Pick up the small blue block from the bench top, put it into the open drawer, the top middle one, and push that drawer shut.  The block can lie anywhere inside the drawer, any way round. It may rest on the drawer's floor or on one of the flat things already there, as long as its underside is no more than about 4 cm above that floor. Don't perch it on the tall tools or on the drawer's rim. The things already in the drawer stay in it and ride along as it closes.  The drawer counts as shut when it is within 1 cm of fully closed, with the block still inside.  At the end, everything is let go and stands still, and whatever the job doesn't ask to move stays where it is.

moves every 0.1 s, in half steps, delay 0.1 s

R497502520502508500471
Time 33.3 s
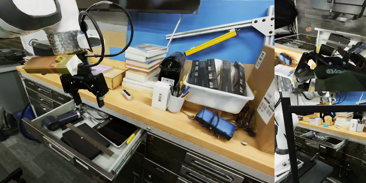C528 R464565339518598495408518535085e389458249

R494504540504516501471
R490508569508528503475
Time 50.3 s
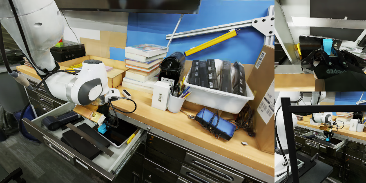C528 R464624380504600509414499550032e428476303

R512520526
R512514526
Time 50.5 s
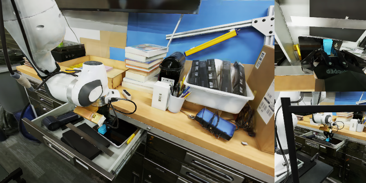C528 R464625380504600509413499550032e428476303

R512510526
R512510526
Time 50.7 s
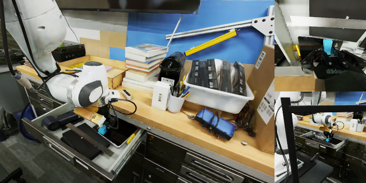C528 R464625380504600509414499550032e428477303

R512510526
R509510521
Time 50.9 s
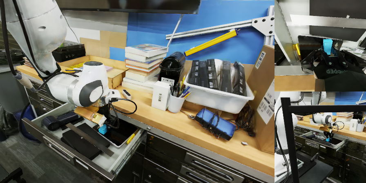C528 R465625382505599509413500549032e428477304

R506510515
R503506506
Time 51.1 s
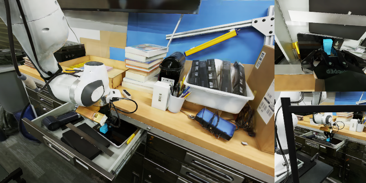C528 R465626383505599510413500549032e429478305

hold
R501498496
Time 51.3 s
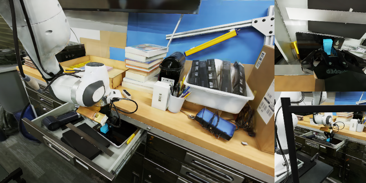C528 R465627384505599510413500550032e429479306

R499496494
R497496494
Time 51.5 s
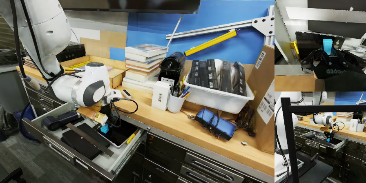C528 R466627384505599509413500550032e429479306

R497496494
R497496494
R497496494
R497496495
R497496495
R497496495
R499496496
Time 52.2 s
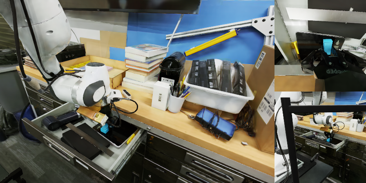C528 R465627384505599509413500550032e429479306

R498496498
hold
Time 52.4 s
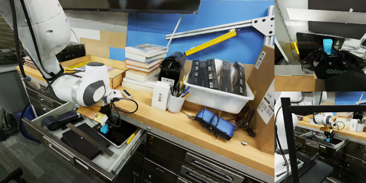C528 R465627384505600508413500550032e429479306

hold
hold
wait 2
